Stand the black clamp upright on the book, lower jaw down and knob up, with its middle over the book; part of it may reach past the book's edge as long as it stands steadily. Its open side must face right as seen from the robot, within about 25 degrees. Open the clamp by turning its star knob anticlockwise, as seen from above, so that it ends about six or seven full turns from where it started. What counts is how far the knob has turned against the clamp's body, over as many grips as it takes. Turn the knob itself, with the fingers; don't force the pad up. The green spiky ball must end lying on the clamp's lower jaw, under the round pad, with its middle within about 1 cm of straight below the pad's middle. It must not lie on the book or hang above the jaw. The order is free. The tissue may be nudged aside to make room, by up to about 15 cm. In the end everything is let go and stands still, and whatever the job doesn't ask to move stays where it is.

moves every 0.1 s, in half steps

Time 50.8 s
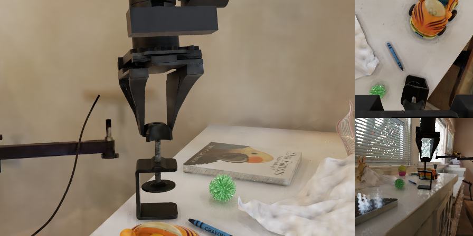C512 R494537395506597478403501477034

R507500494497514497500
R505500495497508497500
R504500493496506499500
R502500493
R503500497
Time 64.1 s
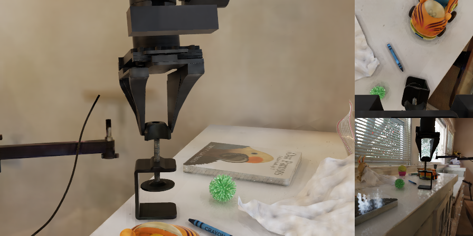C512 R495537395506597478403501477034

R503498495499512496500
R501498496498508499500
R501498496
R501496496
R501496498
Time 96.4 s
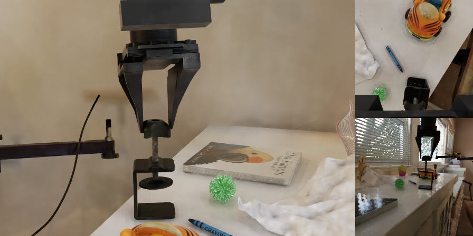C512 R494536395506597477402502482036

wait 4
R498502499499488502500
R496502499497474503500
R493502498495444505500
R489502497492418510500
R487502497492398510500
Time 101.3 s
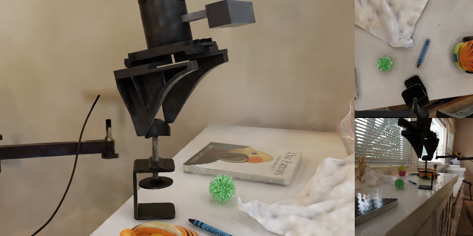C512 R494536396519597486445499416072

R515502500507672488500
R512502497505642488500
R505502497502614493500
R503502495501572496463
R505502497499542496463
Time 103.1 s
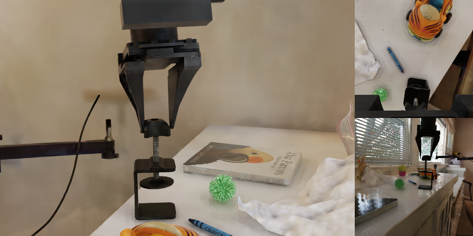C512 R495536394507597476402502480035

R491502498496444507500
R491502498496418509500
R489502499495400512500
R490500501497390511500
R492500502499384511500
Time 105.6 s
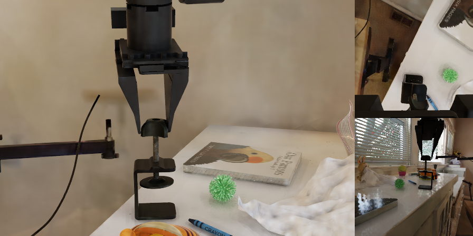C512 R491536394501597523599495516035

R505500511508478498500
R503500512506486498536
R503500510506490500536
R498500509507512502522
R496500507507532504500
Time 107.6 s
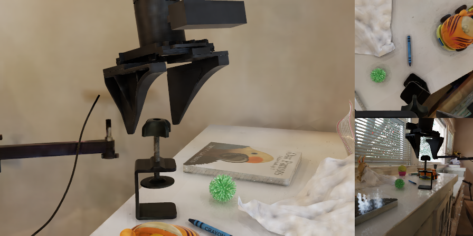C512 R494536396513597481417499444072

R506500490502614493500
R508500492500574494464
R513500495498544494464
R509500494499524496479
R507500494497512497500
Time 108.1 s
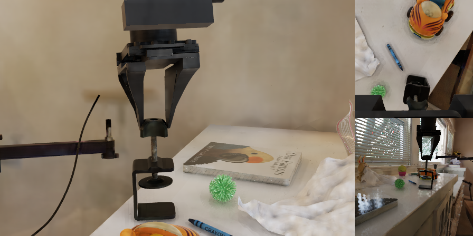C512 R494536395506597478402502479034

R505500495498508499500
R502500493
R503500495
R505500497
R503500497
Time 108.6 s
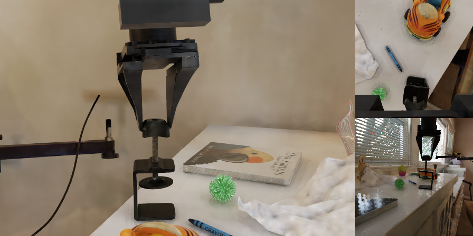C512 R494536395506597476402502482035

hold
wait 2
R499500496498486501500
R497500495497474503500
R495500495495444505500
R493500496496418507500
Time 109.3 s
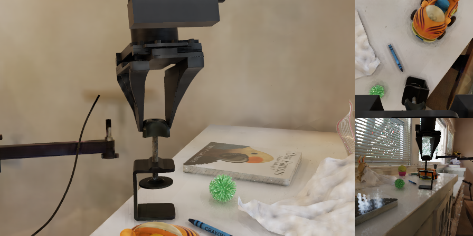C512 R494536395508597476405500468035

R495498497496398507500
R491498498496390509500
R492498500498384509500
R493498504501382510500
R493498504501380510500
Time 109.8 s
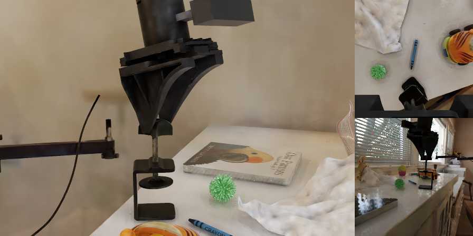C512 R494536394519597482444495417035

R493498506502380508500
R498498507503380505500
R498500507505380505500
R500500506505380503500
R500500508507378502500
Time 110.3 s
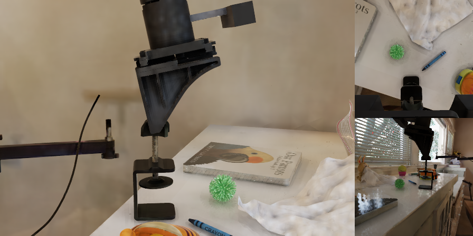C512 R494535395523597498510495401035

R502500508506378500500
R503500510506378498500
R504500509505380497500
R504500507505380497500
R504500507505380495500
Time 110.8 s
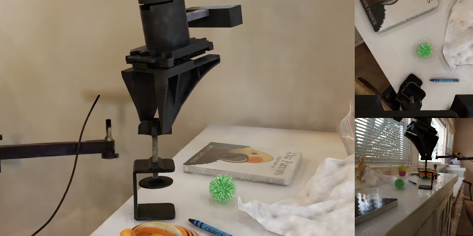C512 R493535395517598514573497431035

R506500509504378493500
R507500511506378492500
R507500513506380490500
R507500513506390490500
R507500513504400491500
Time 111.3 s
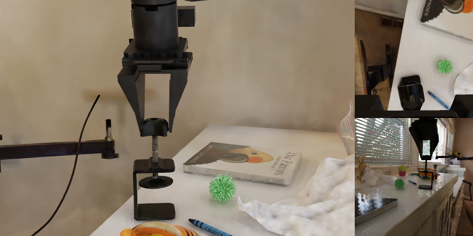C512 R492536395506597523600496493035

R501500510505424495500
R499500511505442497500
R499500511506464498500
R499500511506476498500
R498500509506486498537
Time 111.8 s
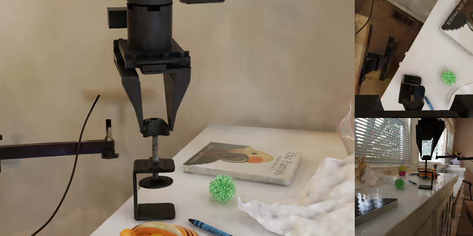C512 R492536395501597523598494521042

R498500509506490500537
R494500508505512503522
R490500509505532505500
R487500505504578509500
R486500504505618511500
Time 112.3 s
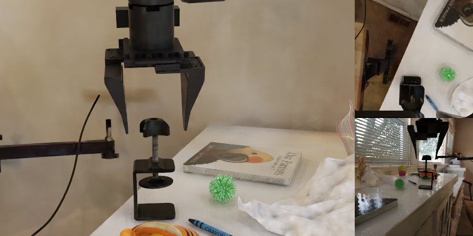C512 R492536395504597524600495502072

R488498501505644511500
R490498501503658512500
R489498499501664510500
R494498500498668507500
R500498500499670502500
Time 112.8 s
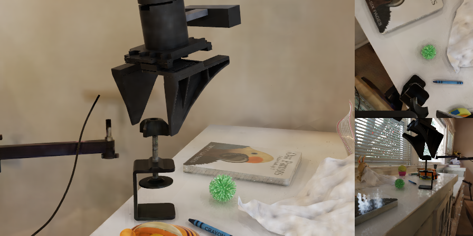C512 R493535397518597514561500421072

R504498499498672499500
R508500500499672496500
R510500499500672492500
R515500500501672489500
R514500498503672489500
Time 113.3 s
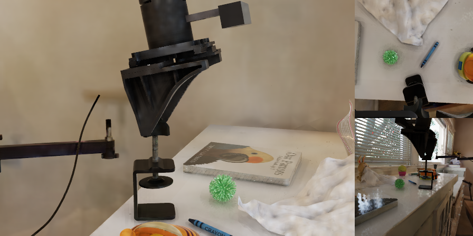C512 R494535396520597490463498407072

R514500498505672486500
R518500499506670484500
R512500497503642487500
R504500493502614491500
R506500492500572494464
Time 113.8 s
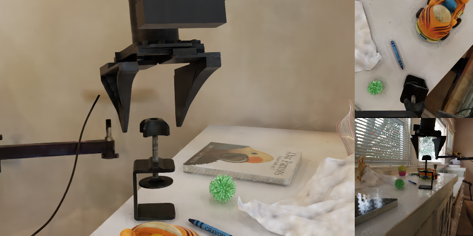C512 R493536395507597477405499468064

R509498494500542494464
R507500496498522494479
R505500497499512496500
R503500497499508498500
R501500496
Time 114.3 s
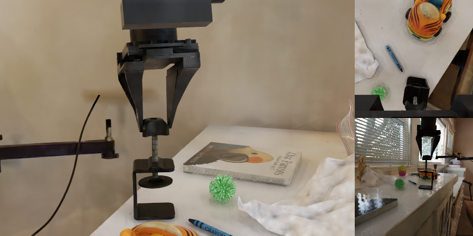C512 R494536395506597476402501481035

hold
hold
hold
hold
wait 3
R496500499499486502500
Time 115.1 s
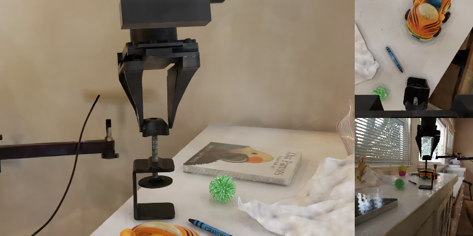C512 R494536395506597476402502482035

R493500498497474503500
R491500498496442507500
R489498497496418509500
R489498497494398510500
R490498501496388509500
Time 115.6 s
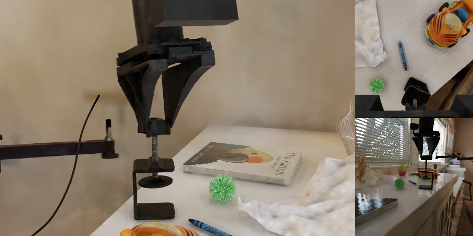C512 R495536394514596477415499447035

R488498501499384511500
R486498504499382513500
R486498504501382510500
R491498504503380510500
R491498506504380507500
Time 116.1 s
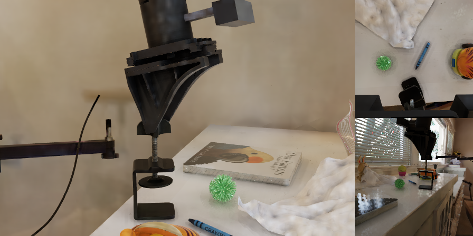C512 R495535395522597488469495405035

R494498508504378507500
R496498507505378505500
R498498507505378503500
R500498508506380500500
R502498508506380498500
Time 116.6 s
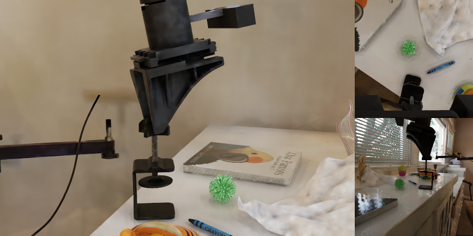C512 R493535396521598505538497408035

R504498509505380497500
R504498507505378495500
R504498507505378495500
R504498507504378493500
R506498509504380491500
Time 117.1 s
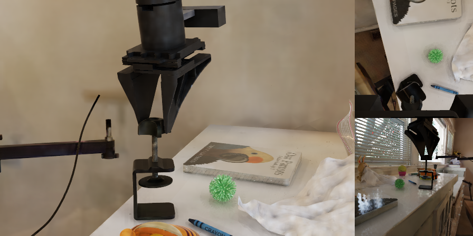C512 R493536396513597519589497455035

R507498511504380491500
R504498509504390491500
R503498512504400491500
R501498510505424495500
R494498510504442499500
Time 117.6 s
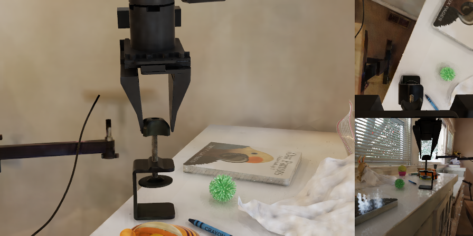C512 R492536395502597524599495511035

R494498510504464499500
R499496511506478498500
R496498509506488500500
R496498509506492500500
R494498510506494500500
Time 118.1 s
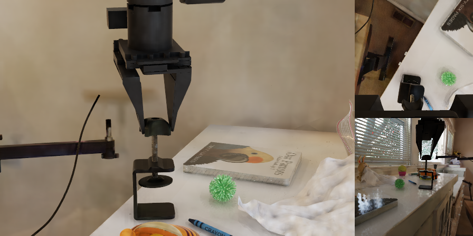C512 R492536395501597524597494522035

R494498510505494503500
R494498508504496501500
R497496505
R499496502
R498496501
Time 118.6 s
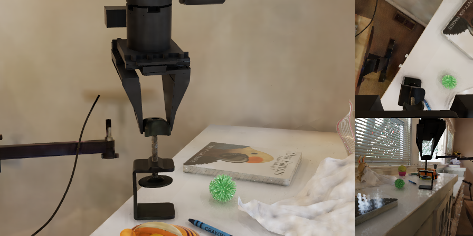C512 R492536396499597526597495524035

hold
hold
R500494500
R500494500
R500494500
R500496500
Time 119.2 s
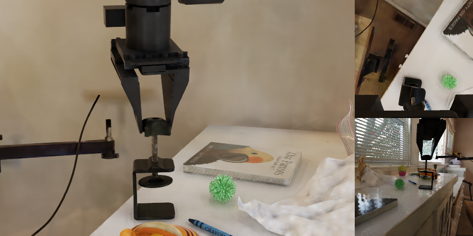C512 R491536396499597526597494524035

hold
hold
hold
hold
R501500498500500500539
R501500498500500500539
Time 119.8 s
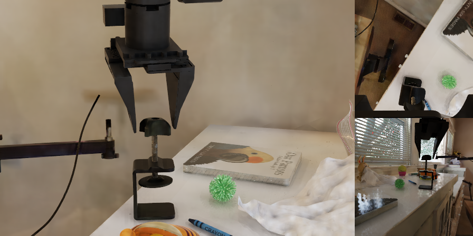C512 R491535396499597526597494524060

R502500499500500500524
hold
hold
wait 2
R502500501507504502500
R503498503516506504500
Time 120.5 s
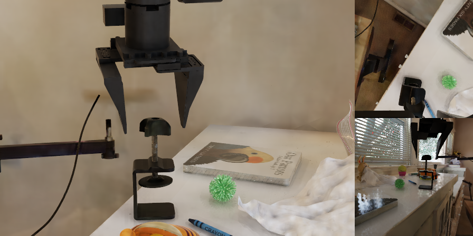C512 R491535396499596527597494523074

R500500506540514510500
R498502509560520517500
R487516514570522521500
R477532524573518525500
R477546531561510521500
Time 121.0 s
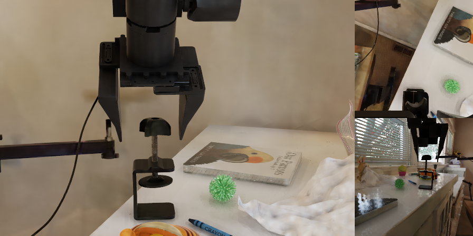C512 R490538395496582558600500507074

R488544532552508511500
R496552526534504506500
R494558518522500505500
R503548512512500499500
R512540505507500496500
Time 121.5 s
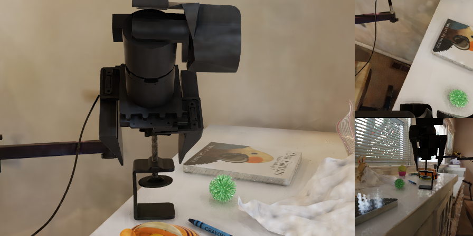C512 R491547399498570571600498505074

R506528500
R499520498
R496520499502500506500
R495518497502500506500
R497518497502500506500
R497518497
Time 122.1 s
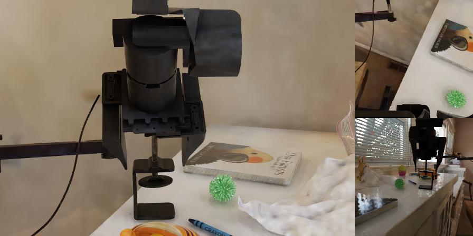C512 R491548399499570572600496505074

R498518499
R496514499
R496508501
R498502501
hold
hold
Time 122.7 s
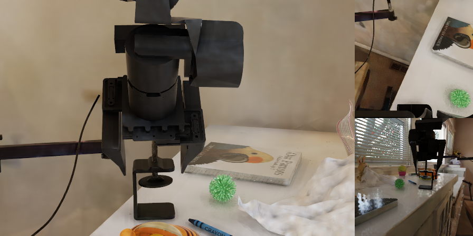C512 R491550399498569572600498505074

R500500500500500500460
R500500500500500500460
R500500500500500500468
R500500500500500500475
R502500499500500500476
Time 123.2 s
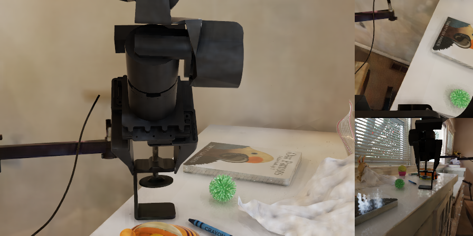C512 R491550399498569572600498505051

R502500499500500500476
R504492499
R506484500499500498490
R515462500500500494490
R521440501499500490490
R519420508500508492490
R519406516502514491490
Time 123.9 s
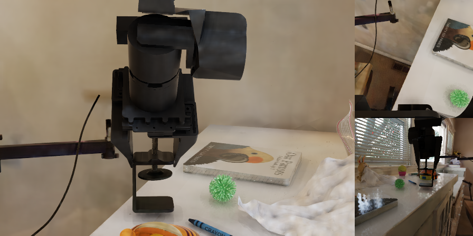C512 R491547399496569572600501504051

R507412533501530502490
R498414548500542508490
R506416563499552504490
R503426567500558506490
R507442566498564509490
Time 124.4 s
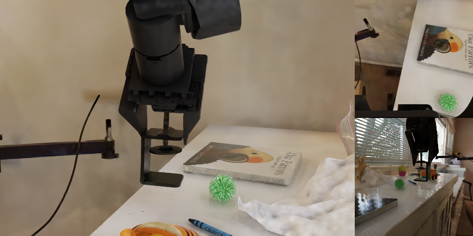C512 R495541407513571570598503479051

R512456563498570509490
R522458562499576504490
R528452561500578500490
R535442561501580496490
R542436559504580493490
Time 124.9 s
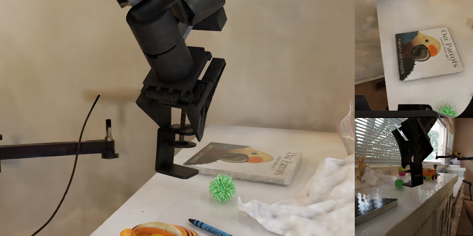C512 R503543421538574556581503442051

R546432558505580488490
R551432559507582488490
R560432563509582485490
R573430568511582480490
R570436564511580480490
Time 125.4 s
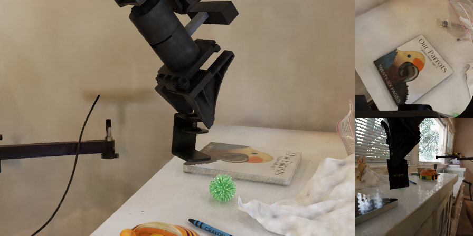C512 R510541434558574534549501413051

R567438561513576480490
R557440551512570482490
R551444545512564482490
R545450540510558483490
R542456541511552480490
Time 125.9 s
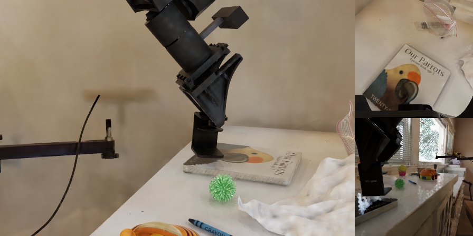C512 R518543443566574510515499401051

R531466533508544483490
R521474526507536486490
R515478517505526486490
R513482511505516486490
R511494510503510489490
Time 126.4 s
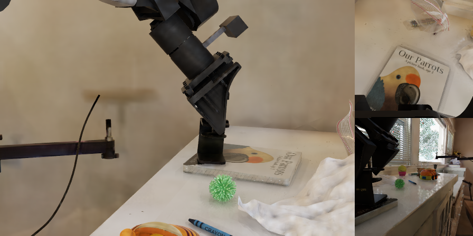C512 R520547445568573499500499400051

R508506508503508489490
R506506509504508491490
R503508510502506493490
R498508507501504498490
R496508507
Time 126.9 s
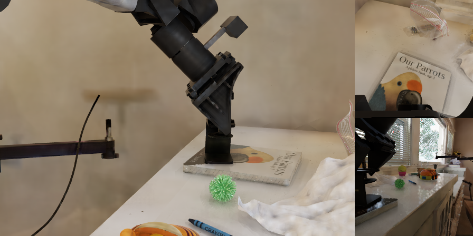C512 R522547446572570499498500400051

R493508506
R493506506
R493508506
R493506506
R493508506
R493506506
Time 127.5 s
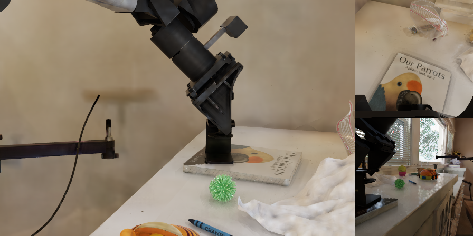C512 R522547446572569499498500400051

R493506506502502499524
R493506506502502499524
R493506506502502501521
R496494507
R498490509
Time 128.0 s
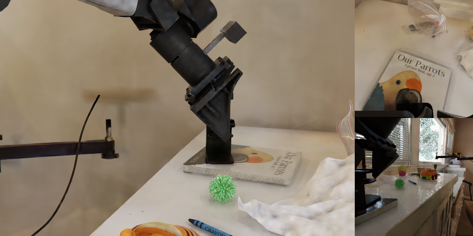C512 R522549446571570498496501400075

R498490507
R500490506
R497482505
R497472503501500496500
R489442507504500493500
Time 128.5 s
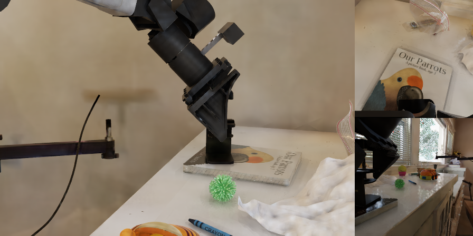C512 R520549446570571498497500400075

R482412509506500490500
R473386507507500488500
R475358507511502485500
R474350494510498483500
R473358482509494485500
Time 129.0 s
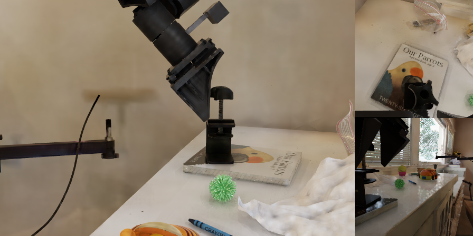C512 R512539447569572499499499400074

R471394458502482491500
R466432441498470499500
R471466427495452503500
R482482414495442503500
R500488403498428501500
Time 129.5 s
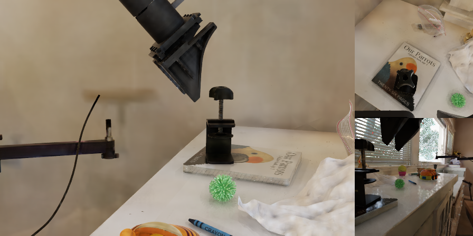C512 R507531436567573513520500402075

R510484402501414496500
R522484410501404489500
R530488418500398484500
R534494425499396480492
R537502426498396478492
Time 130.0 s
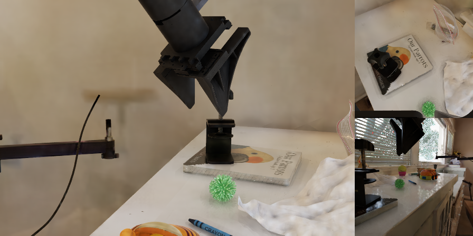C512 R511533414552573544565500424066

R541522427497402480500
R544536424496408478500
R520534443500426485500
R500526459502442491500
R502502483503462489500
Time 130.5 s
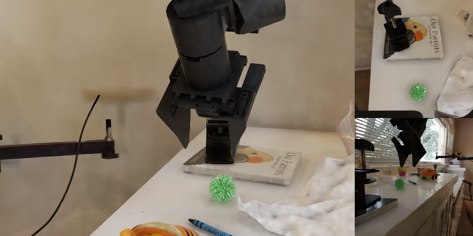C512 R510543400523576561591505459066

R517486494504476483500
R524480496504488483500
R519484493503494489500
R516486492502498491500
R516486490502498491500
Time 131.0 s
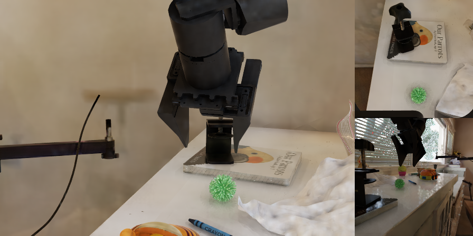C512 R511542401522573564594501466066

R514492490502500493500
R510496491
R507498496
hold
hold
